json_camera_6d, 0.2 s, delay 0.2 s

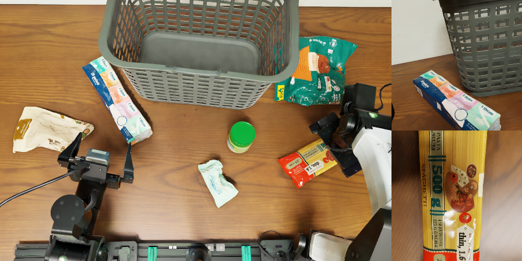R 349 46 844, 18 22 96, 51 81 -29, 108. L -201 29 741, 15 -89 42, 97 21 11, 107. Camera 902, 3 -33 -94
{"right": {"position": [0.349, 0.046, 0.844], "rotation": [0.843, -0.537, -0.037, 0.505, 0.813, -0.289], "gripper": 0.108}, "left": {"position": [-0.201, 0.029, 0.741], "rotation": [0.191, -0.395, -0.898, 0.970, 0.214, 0.112], "gripper": 0.107}}

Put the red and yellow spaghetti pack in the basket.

{"right": {"position": [0.353, 0.046, 0.872], "rotation": [0.844, -0.534, -0.045, 0.502, 0.817, -0.282], "gripper": 0.108}, "left": {"position": [-0.201, 0.029, 0.741], "rotation": [0.191, -0.395, -0.898, 0.970, 0.214, 0.112], "gripper": 0.107}}
